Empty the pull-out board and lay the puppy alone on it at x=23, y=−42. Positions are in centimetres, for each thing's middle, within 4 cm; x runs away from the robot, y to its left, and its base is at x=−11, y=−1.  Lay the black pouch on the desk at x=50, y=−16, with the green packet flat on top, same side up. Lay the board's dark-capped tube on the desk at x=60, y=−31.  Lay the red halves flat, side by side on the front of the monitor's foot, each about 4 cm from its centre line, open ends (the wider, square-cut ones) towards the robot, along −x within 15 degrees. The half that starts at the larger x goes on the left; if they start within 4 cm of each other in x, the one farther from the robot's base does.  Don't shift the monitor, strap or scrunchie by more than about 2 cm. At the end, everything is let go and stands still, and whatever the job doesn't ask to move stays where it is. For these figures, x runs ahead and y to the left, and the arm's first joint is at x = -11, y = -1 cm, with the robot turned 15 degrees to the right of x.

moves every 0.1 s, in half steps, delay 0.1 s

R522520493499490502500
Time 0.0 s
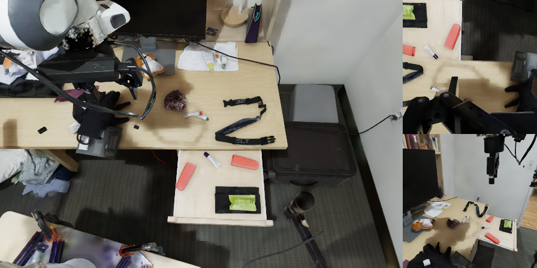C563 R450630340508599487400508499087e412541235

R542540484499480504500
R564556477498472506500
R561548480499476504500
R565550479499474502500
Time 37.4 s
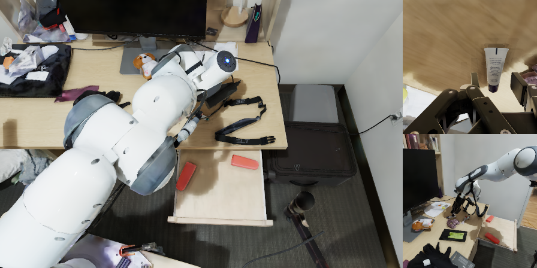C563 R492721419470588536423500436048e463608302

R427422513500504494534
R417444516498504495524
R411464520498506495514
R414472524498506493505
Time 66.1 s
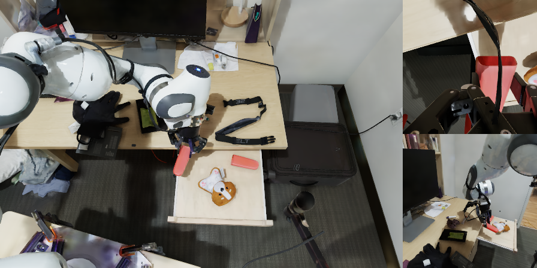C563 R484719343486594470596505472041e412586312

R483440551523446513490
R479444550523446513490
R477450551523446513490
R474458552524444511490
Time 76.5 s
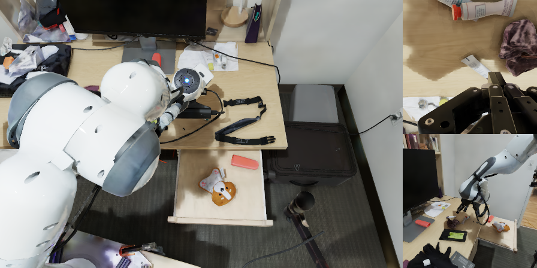C563 R490712403498587550400498498002e460584293

R534486419503500497498
R539486412506500496498
R530488426
R533490423
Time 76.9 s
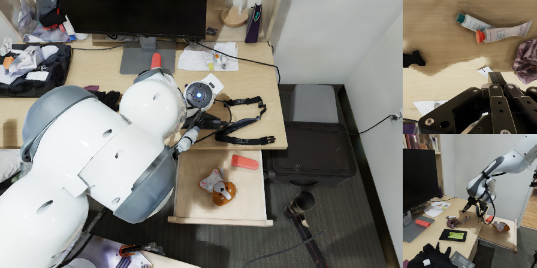C563 R497712394497585552400498499002e467583285

R535492423504498495498
R540492417504498495498
R529494432504498495498
R533496429
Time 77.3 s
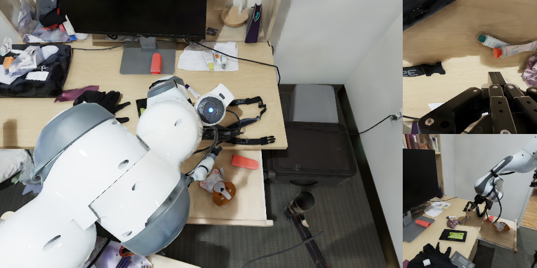C563 R505711385498584554400498499002e473582276

R533500429504498495498
R537502424505498498498
R527502440
R531504435505498498498
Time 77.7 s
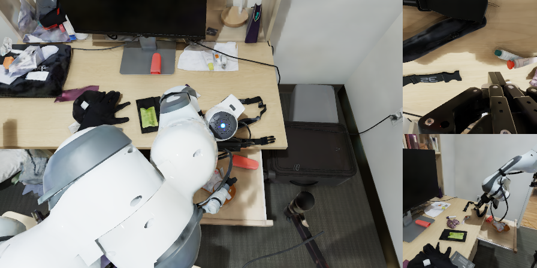C563 R513710375498583556400499499002e478582267

R531504435
R535504428505498498498
R523504443
R524510441504496500498
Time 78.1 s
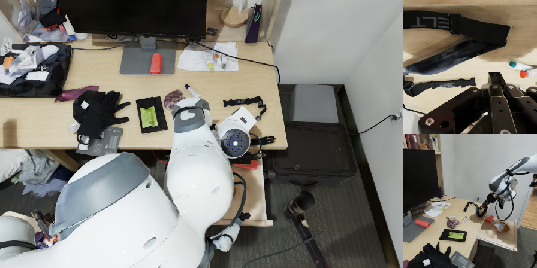C563 R521710366500582558400500500002e482583257

R525516439504496501498
R531520433506496502498
R522516446504496501498
R524524447506496500498
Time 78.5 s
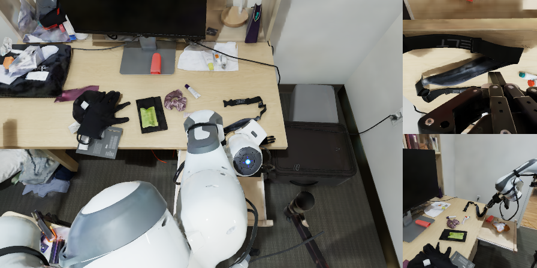C563 R528712357500581559400500500002e485586249

R525534450506496500498
R529540451506496500498
R525536462506496500498
R521536472506496500498
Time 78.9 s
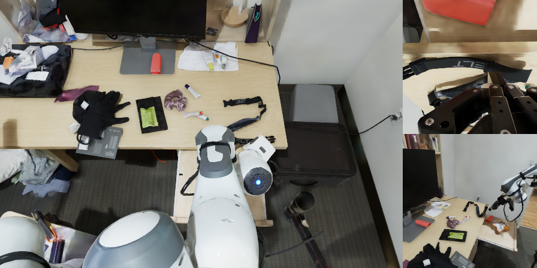C563 R534716347500580561400500500002e487590241

R516534480506496500498
R514530486506496500498
R510528489504496500498
R508524490
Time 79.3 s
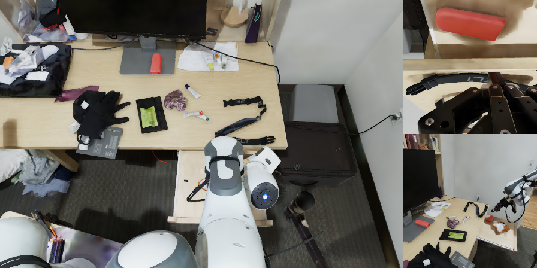C563 R538721343499578562400500500002e489595236

R505520493
R503518492
R501518492
R502518490502496501498
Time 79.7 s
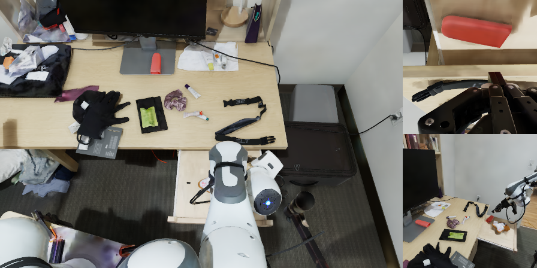C563 R540723341499577563400500500002e490599234

R502520490
R499518491
R496514494
R492510499
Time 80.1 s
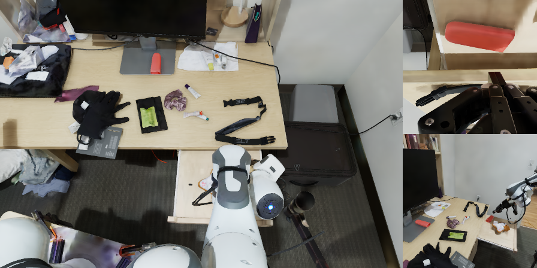C563 R541725340499577564400499500002e491601232

R491506501
R491504501
R493504502
R494504500
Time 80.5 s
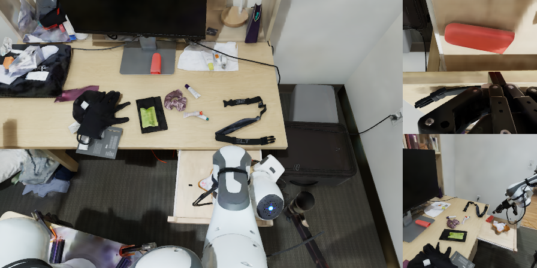C563 R541725340498577564400499499002e491601232

R496502500
R496502499
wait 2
R502524518
R506548536
R512570554
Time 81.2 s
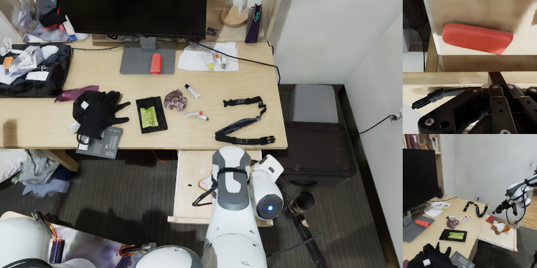C563 R540727340498577564400499497002e491602233

R515564551
R520570556
R522572557
R523560547501506498498
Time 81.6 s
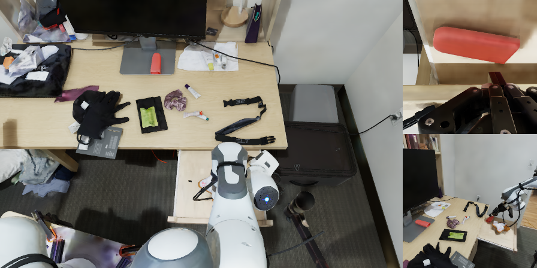C563 R539736347496577563400498496002e493610239

R521550542501506498498
R521542536501506496498
R521526523501506496498
R520516514501506498498
